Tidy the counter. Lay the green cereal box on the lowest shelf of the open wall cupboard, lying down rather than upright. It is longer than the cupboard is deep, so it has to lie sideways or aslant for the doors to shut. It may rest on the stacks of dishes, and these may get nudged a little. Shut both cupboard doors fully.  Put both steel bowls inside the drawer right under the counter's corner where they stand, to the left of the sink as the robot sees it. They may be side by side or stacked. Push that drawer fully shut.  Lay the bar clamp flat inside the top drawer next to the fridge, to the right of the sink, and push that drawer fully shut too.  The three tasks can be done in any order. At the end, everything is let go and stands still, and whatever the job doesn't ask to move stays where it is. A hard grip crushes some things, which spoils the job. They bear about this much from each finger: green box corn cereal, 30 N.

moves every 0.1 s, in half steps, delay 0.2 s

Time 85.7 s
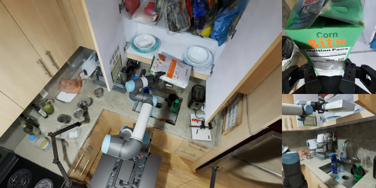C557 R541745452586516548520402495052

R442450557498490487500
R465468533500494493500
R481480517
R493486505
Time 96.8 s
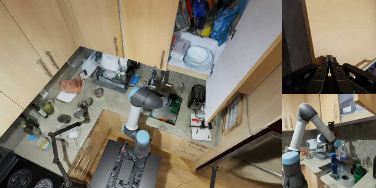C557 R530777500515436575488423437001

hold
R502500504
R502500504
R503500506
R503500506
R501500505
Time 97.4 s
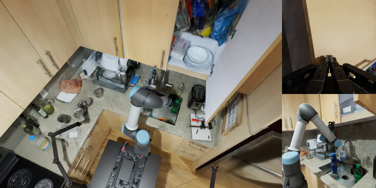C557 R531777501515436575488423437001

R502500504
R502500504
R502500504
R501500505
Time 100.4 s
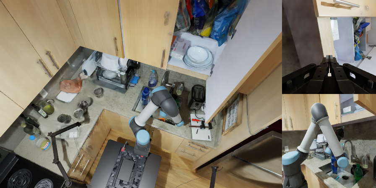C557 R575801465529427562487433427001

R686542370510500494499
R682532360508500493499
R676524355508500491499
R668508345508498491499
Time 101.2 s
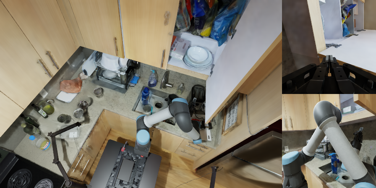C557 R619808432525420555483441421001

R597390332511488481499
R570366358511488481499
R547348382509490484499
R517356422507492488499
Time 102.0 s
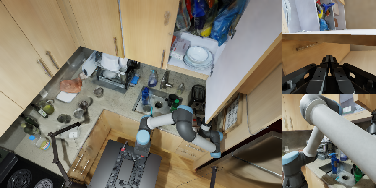C557 R639783401512414549483450415001

R445472507498502499499
R433484512497506501499
R423492518495512501499
R406496527492520502499
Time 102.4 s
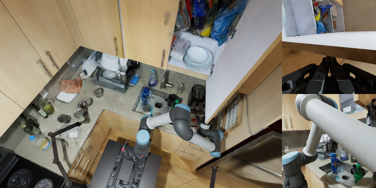C557 R634776401511413549482450415001

R500500500500500500499
hold
R519500495
R519500495
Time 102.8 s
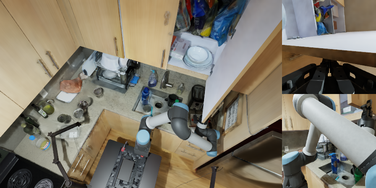C557 R630776402513414549480449416001

R511502497
R504502500
hold
hold
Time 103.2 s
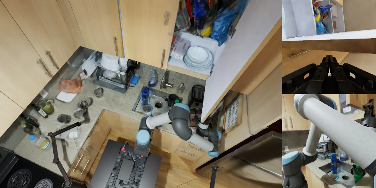C557 R632776401511413549482450415001

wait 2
R484498504498502499499
R470494508
R462494510497506498499
R457494510496508500499
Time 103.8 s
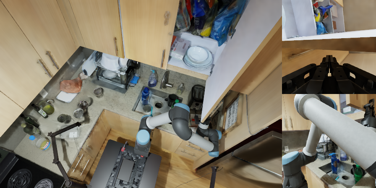C557 R632776401511414549482450415001

R455496511496510500499
R454496512495512501499
R444498516495516501499
R438498520493518500499
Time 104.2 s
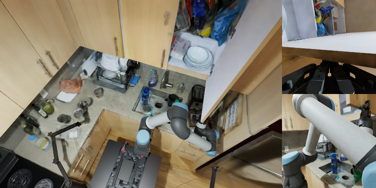C557 R627776403512414550480449417001

R423498529492522502499
R413498538489526503499
R399498550488532505499
R390498563485536505499
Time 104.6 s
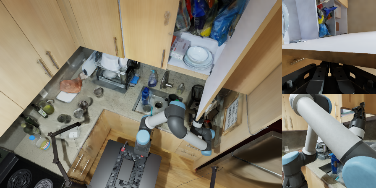C557 R620776405517415551475447419001

R380500581484540507499
R373500595484544507499
R371502615482540508499
R372502629481534510499
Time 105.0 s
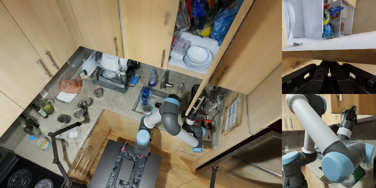C557 R608775412526419552465442426001

R380504648480522511499
R386506661479512513499
R402506674479504513499
R414508681479498513499
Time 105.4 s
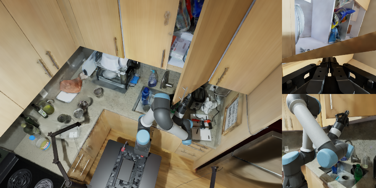C557 R594776427537423553457436436001

R431508684479496513499
R442508684479494513499
R461508676480494511499
R473506667481494510499
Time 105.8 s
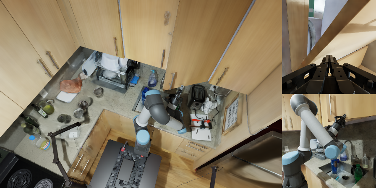C557 R584776448541430559461428442001

R486506649483494509499
R495504633486496508499
R502502612486496508499
R506502594489496507499
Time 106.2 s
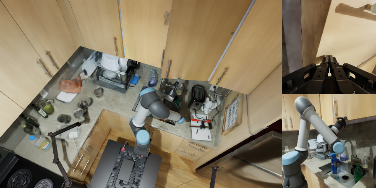C557 R580777468542437565466422447001

R507502571490498506499
R507502552494498503499
R506500534
R505500519
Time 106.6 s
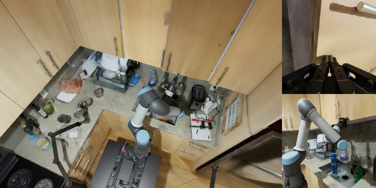C557 R580777480543441569469419450001

R503500511
R501500505
hold
hold
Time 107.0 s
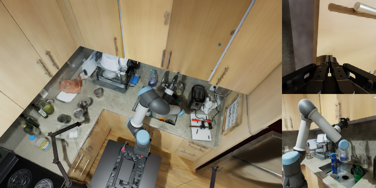C557 R581777483543442570470418451001

R501500503
hold
R502500504
R502500504
R501500505
R501500505
R501500505
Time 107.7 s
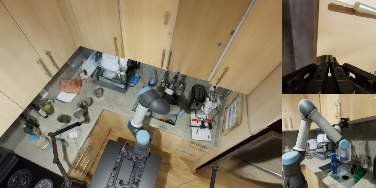C557 R581777484543443570470418451001

R501500505
R501500505
R501500505
R501500505
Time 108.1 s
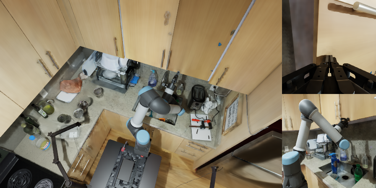C557 R581777484543443570470418451001

R501500505
R501500505
R500500500
hold
R499500497
R498500496
R499500495
R499500495
R503514474495502501499
R508528454489504503499
R533570427470510513499
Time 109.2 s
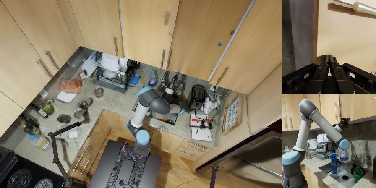C557 R581778485543443570470418451001

R557606406451516520499
R575642393436520530499
R588668387428522537499
R590682381426520540499
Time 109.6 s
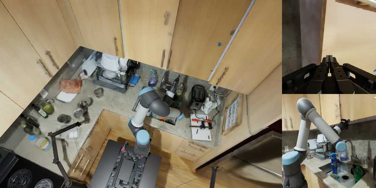C557 R585784478548452574471412461001

R587690377429518542499
R578694369434516543522
R571694365440514544522
R563690359446512541522
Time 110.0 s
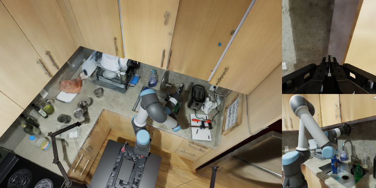C557 R597805464560484579484402492001

R558686351452510539522
R553678344458510536511
R550672337464510535500
R548666329469510530500
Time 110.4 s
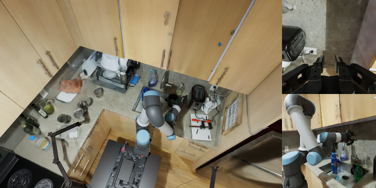C557 R606829448564514575502401517023

R545660325473510526500
R544654320478510522500
R543650317482508520500
R544646313484508516500
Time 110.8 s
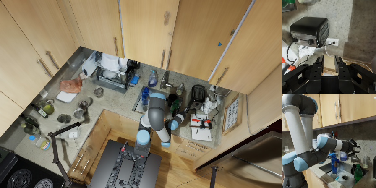C557 R613849428564533569515406531023

R542644312486506513500
R542644312490504510500
R539646312491502508500
R541650318494498506500
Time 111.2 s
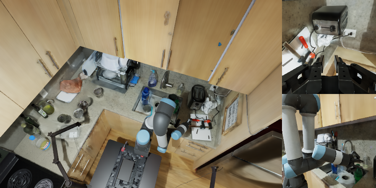C557 R619867406564543564523410538023

R543654322494496506500
R547664335497490505500
R550672346497484505500
R556686366500476507500
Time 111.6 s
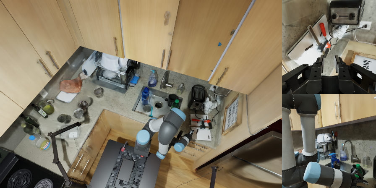C557 R624885384562548562526413541023

R561696383502470508500
R564706412507464508500
R569714436508458509500
R568710475511458509500
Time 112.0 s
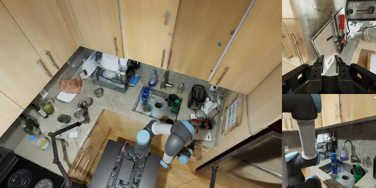C557 R631907367555550567524414544023

R567704504512458507500
R554668527513466505500
R541634540512476503500
R527588534509484501500
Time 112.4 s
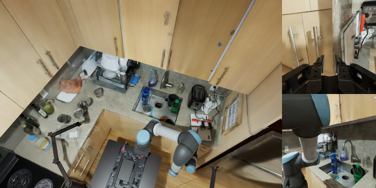C557 R640932362540549578520413545023

R516554525506492501500
R508528514
R503512506
R501504503
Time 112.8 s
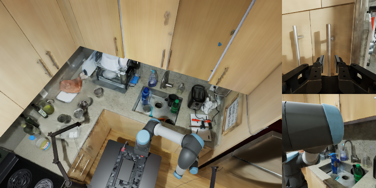C557 R643945366533546582517411543023

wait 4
R507508516506500497500
R514518531513500494500
R520526546514500492500
R525530556516500493500
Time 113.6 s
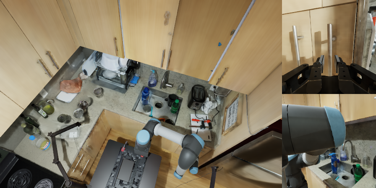C557 R644946367533545583517411541023

R523530552510500494500
R520528546506500497500
R507522516496500500500
R495516485485500505500
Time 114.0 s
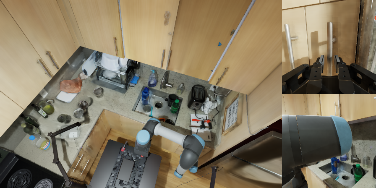C557 R647949373534539586514408536023

R484508456473500510500
R475504435461500515500
R477498440450500519500
R481496452440500523500
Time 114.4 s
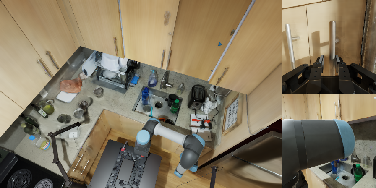C557 R647951373534543584515410540023

R486496464427506522500
R492498474416510521500
R491500472414514517500
R488500465415514515500
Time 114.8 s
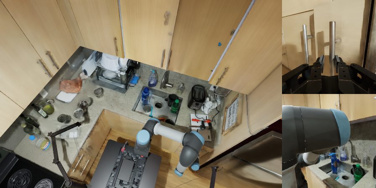C557 R644951368529563572523422559023

R475502432428516509500
R500500500500500500500
R500500500500500500500
R507500520509498501500
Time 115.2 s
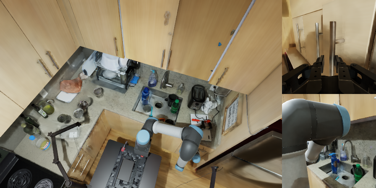C557 R644951365528581551529442576023

R508498518507498500500
R506498513
R505500507
R502500504
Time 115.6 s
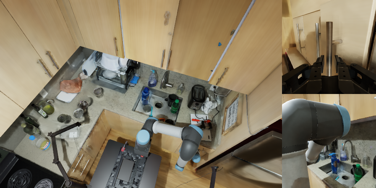C557 R644951366528580553528441575023

hold
hold
hold
hold
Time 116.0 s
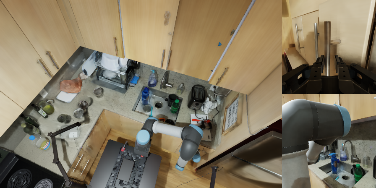C557 R644951367527580553528440575023

R499500495489504503500
R497500489477506503500
R494502483472508505500
R494500478466508506500
R492498474472506505500
R491498472476504505500
R486496460479502504500
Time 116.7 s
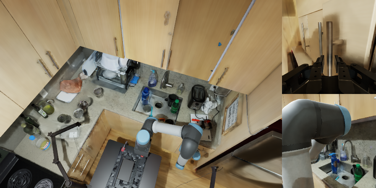C557 R644952366527586544531449580023

R482496451482502503500
R474496429482506494500
R466494411480510486500
R455494382481512480500
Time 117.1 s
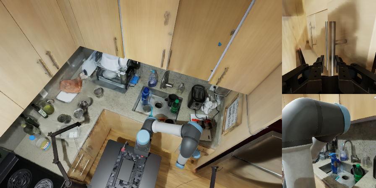C557 R642952362526590536533457584023

R445494360480514475500
R436496336482514471500
R427496319481514468500
R424496308483514469500
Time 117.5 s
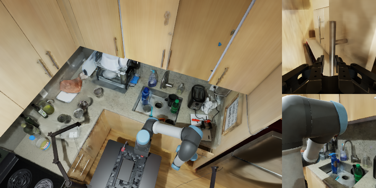C557 R638951349534590528534460585023

R421496302485514470500
R417496300485514473500
R415496299488512477500
R421498313489510480500
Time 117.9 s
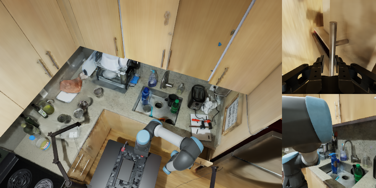C557 R630951327546586520534462586023

R426498328492508482500
R441498362494506487500
R453498390496504491500
R469498426499504495500
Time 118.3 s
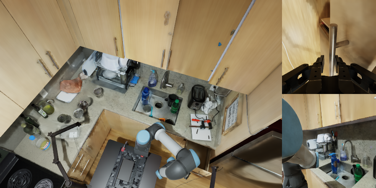C557 R621951305555582514534462586023

R480500454
R487498474
R495498485
R496498491
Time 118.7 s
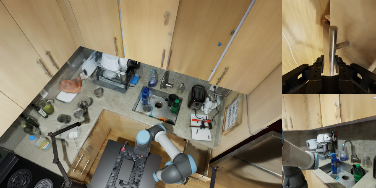C557 R616951295557581513534462586023

R497498494
R499498495
R498498496
hold
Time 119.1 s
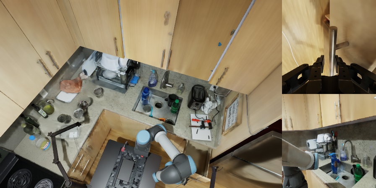C557 R616951294558581513534462586023

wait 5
R490482501
R479462500499498502500
R468432500
R459406499496498502500
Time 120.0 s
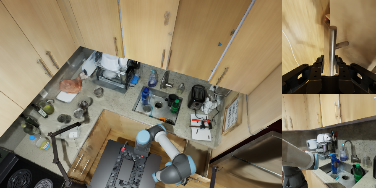C557 R615950293558581512534462586023

R458366501494498503500
R460334502489500503500
R467310518487500506500
R471298530483500509500
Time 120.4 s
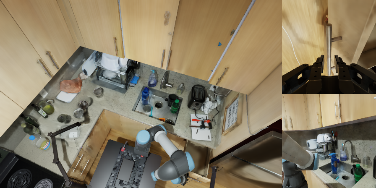C557 R611939293557581511534464587023

R479298560483498513519
R487304587484496516519
R502328624486492520519
R514348651489490524519
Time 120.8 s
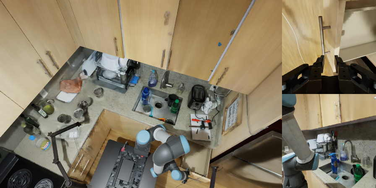C557 R608915295554584506535471589023

R531386678494486527507
R546416695498484531500
R559450705500480532500
R571472709501480535500
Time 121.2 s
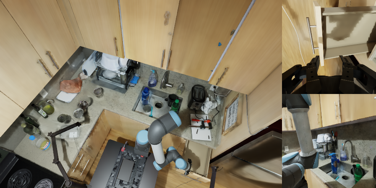C557 R609896311546589503534479592042

R578490709501478535500
R582504709499478534500
R584514710497478533500
R585522713495480532500
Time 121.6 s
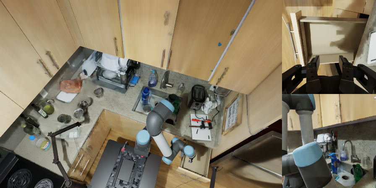C557 R617892335533594507529483594042

R583528712492480530500
R582532714491480527500
R580534713489482526500
R579536714489482524500
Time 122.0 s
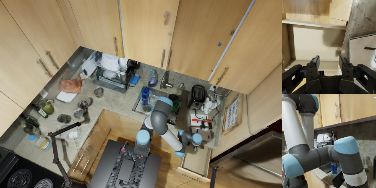C557 R628893360519598507523488597042

R579536714489482524500
R582534714488484521500
R582528702489484519500
R583522691491486516500
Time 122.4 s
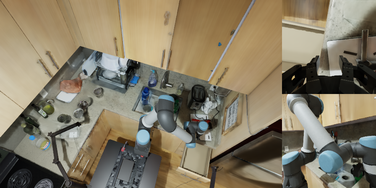C557 R637897385509600504516494599042

R573514658493490512500
R563508627494492510500
R543506585496496507500
R527504553
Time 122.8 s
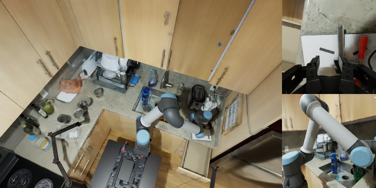C557 R647899407502600500511499599042

R515504530
R507506516
R504506509
R500506507
